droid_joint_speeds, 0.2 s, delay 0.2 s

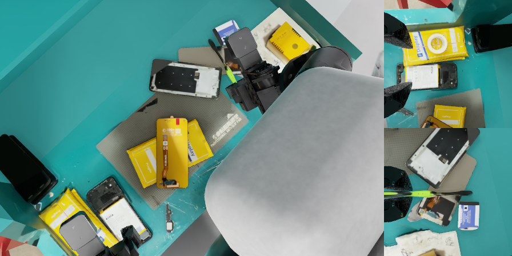R joints 11 -15 16 -107 -53 57 -46, 314 -158 13, 35 -2 -94, -7 -100 -1, 9. L joints 46 47 -3 -137 74 41 51, 179 255 102, 35 0 -94, 0 -100 0, 59. Camera 136 86 1154, 13 -9 -99, -56 -83 0

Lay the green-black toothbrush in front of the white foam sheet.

[0.00, -0.01, 0.00, -0.01, -0.02, -0.01, -0.02, 1.00, 0.00, 0.00, 0.00, 0.00, 0.00, 0.00, 0.00, 0.35]
